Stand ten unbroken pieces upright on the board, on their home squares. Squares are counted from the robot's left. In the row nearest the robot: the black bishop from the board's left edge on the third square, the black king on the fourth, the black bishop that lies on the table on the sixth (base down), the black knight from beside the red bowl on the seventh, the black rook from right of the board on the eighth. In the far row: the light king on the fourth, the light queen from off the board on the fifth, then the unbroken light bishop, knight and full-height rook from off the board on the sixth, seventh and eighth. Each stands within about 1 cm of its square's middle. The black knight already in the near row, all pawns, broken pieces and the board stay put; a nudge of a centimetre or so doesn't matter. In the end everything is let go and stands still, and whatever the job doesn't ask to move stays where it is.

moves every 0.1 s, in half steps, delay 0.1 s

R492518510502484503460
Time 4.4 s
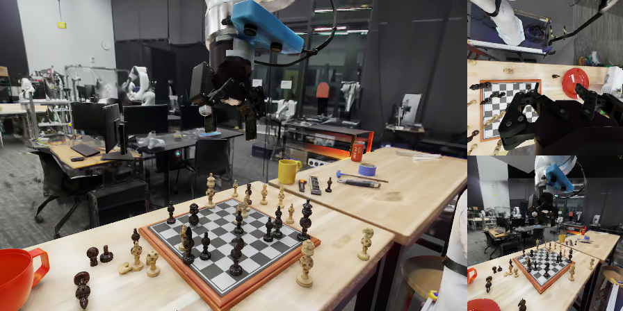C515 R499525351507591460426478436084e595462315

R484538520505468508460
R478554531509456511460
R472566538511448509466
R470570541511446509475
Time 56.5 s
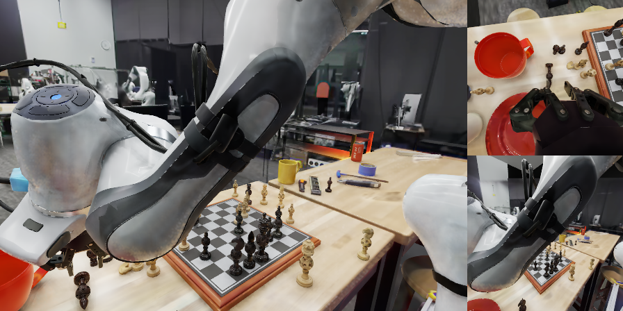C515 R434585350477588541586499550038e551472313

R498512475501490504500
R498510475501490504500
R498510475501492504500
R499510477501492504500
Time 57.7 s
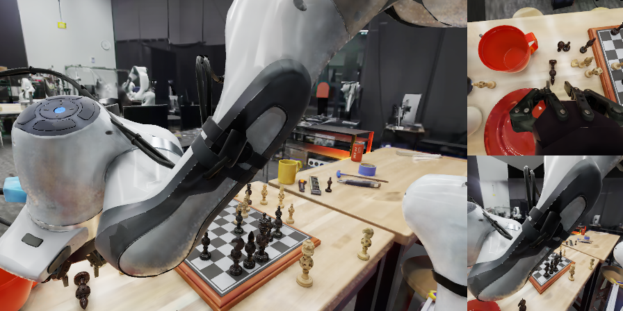C515 R434587347474588541584500554038e551473312

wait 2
R488520515
R479540530
R479542530
R482560527499502498500
R483566514
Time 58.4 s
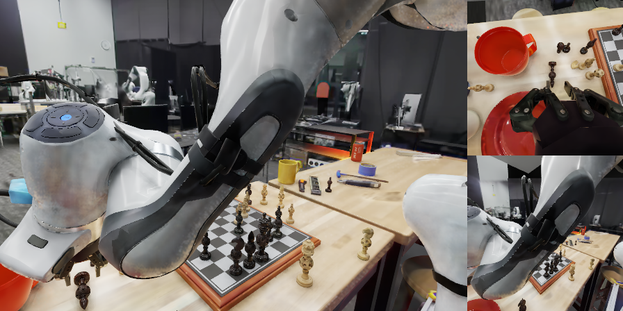C515 R433590350473587541584500554038e549474312

R483564504
R484560501
R484552501
R483546504
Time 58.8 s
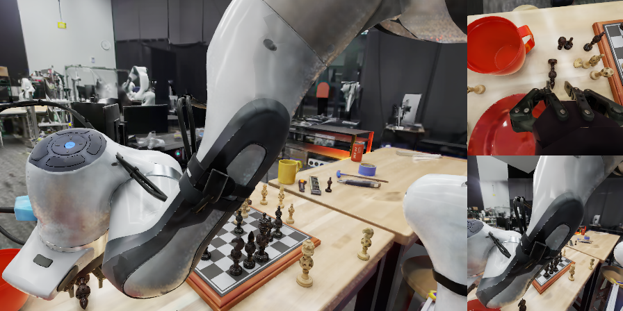C515 R433598351474587541584500554038e544477310

R483540504
R483532504
R485530503
R485530503498504501500
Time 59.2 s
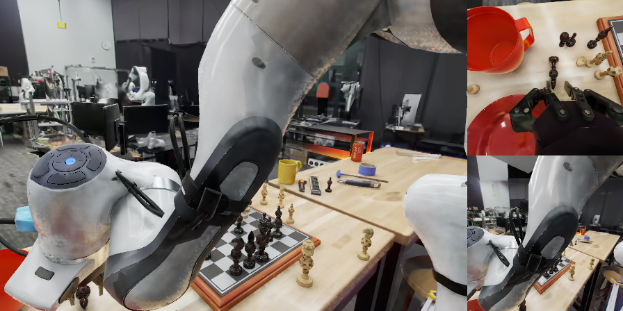C515 R433601351474587541584499555038e542479309

R487532502
R487532502
R487528502
R487522502
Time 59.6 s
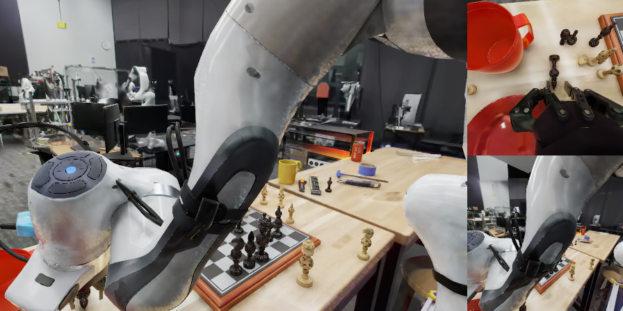C515 R433603351474587541584500554038e541480308

R487518502
R487514502
R488512503
R491510504
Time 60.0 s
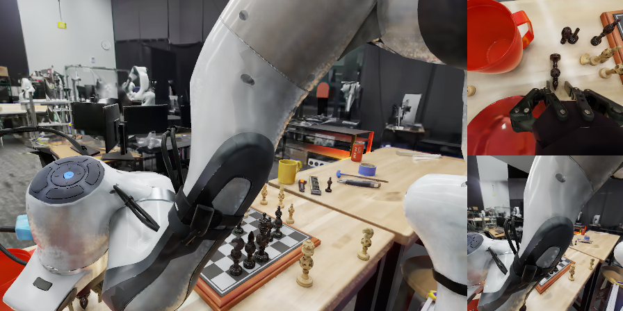C515 R432605351474587541585500553038e540481308

R495506503
hold
hold
R502496499
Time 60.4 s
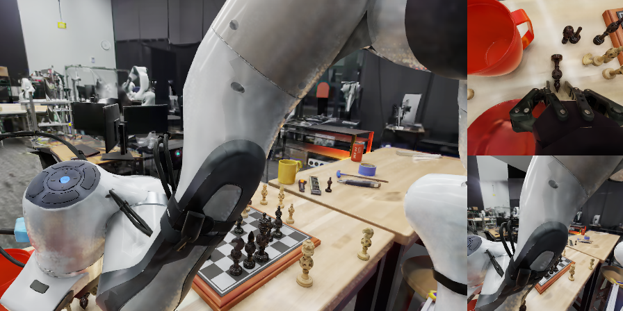C515 R431606351474587541585500552038e538482308

R502496499
R503496498
R504498499
R504498499
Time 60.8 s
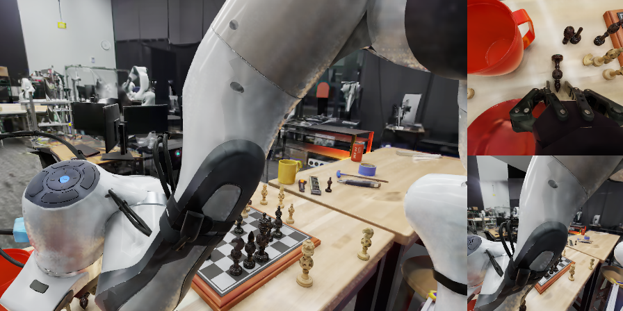C515 R431606351474587541585500553038e538482308

R504498499
R504498499
R504498499
R504498499499500498462
R504498499499500498462
R504498499499500498464
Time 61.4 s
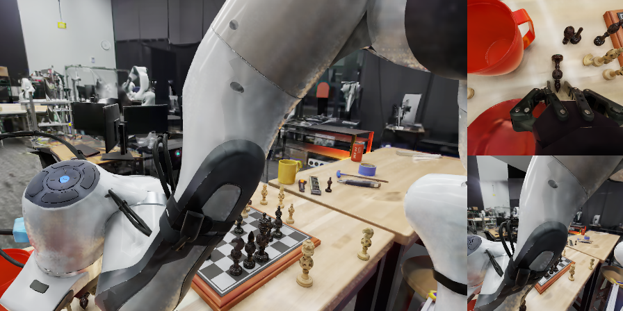C515 R431606351474587541585500553027e538482308

R503498498500500500473
R503498498500500500482
R503498498500500500486
R503498498500500500486
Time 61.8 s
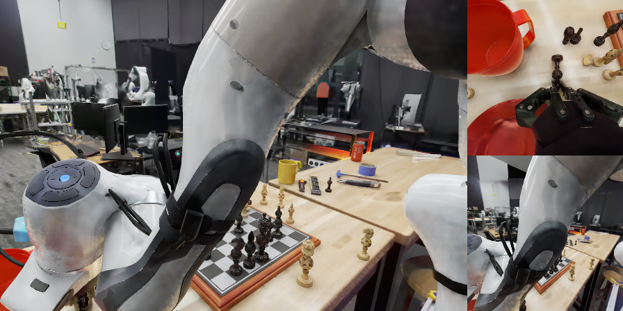C515 R431606351474588541585500553014e538482308

R503500498500500500486
hold
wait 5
R500458500
R500416500
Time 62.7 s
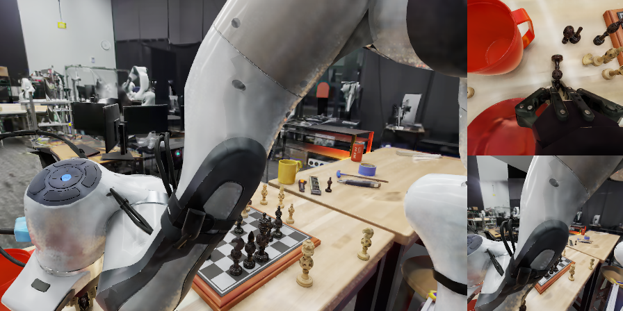C515 R431606351474588541585500553014e540481309

R501390502
R505378504501502497490
R519384511494506499490
R530396516491510501490
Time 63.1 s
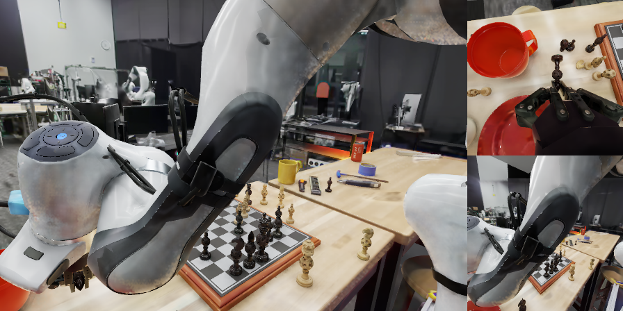C515 R431590350474588539585502552014e547475312

R548414526481516503490
R566432528472520504490
R582450530464526507490
R590460532458528509490
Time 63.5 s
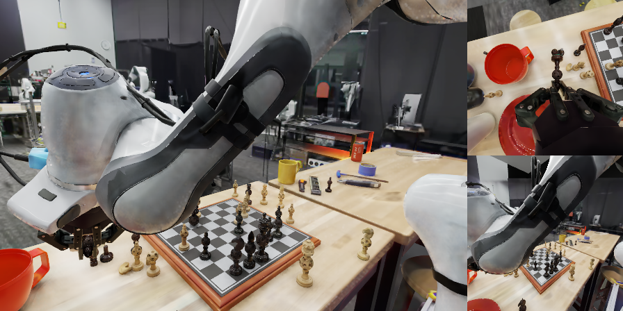C515 R437578355474591533590511543014e558469319

R596466533455530508490
R595470531453530509490
R594470529454530511490
R591472526453530512490
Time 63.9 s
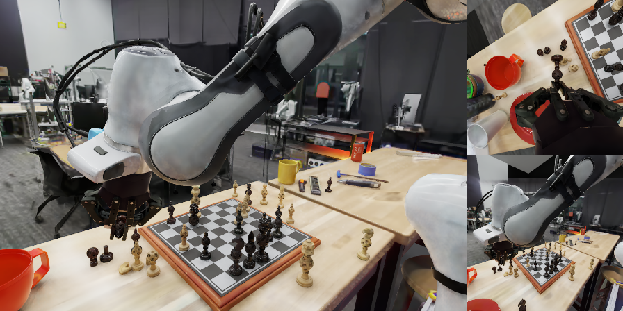C515 R447574360473594519594522527014e569465327

R591472526453530512490
R590472524453530512490
R590470524453530512490e611500544
R590468524453530512490e613506541
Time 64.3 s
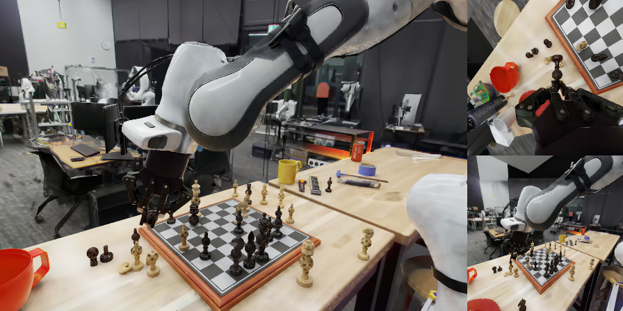C515 R460570366468595503595531506014e584463335

R589468526453530512490
R586466525454530514490
R583466524452528515490
R583468524452528515490
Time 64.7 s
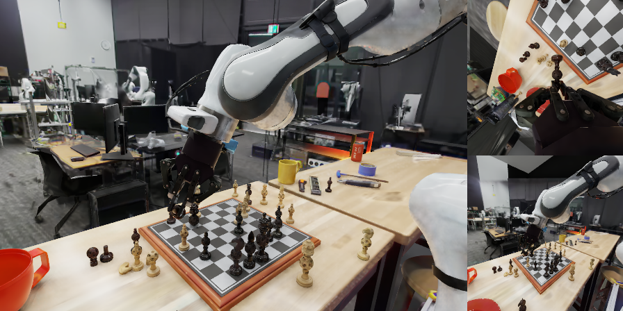C515 R474565371461591487591536480014e602465340

R584468526452530515490
R582466527452530515490
R582466527452530515490
R581466528452532515490
